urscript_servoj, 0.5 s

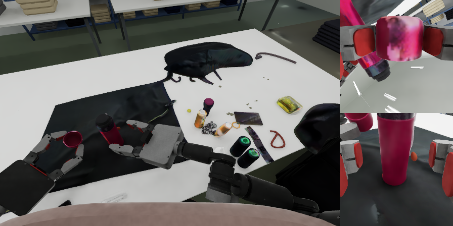R joints -88 101 -165 92 -16 -34 -166, 388 201 131, 38 86 -35, 92 -40 0, 106. L joints 127 57 -94 -86 -165 42 -9, 367 395 130, 90 -43 -12, 42 74 52, 42. Torso joints 25. Base. Camera 80 -2 684, 61 0 -79, 0 -100 0
servoj([-1.5323, 1.7584, -2.8855, 1.5985, -0.2775, -0.5936, -2.8900]) # right
rq_move(0) # right
servoj([2.2097, 1.0007, -1.6323, -1.5055, -2.8882, 0.7331, -0.1529]) # left
rq_move(153) # left
set_torso([0.025])
set_base([0.000, 0.000, 0.0000])

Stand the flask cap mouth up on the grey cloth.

rq_move(1) # right
servoj([2.0812, 0.9561, -1.5195, -1.3257, -2.8865, 0.7587, -0.6679]) # left
rq_move(208) # left
set_base([0.000, 0.000, 0.0002])
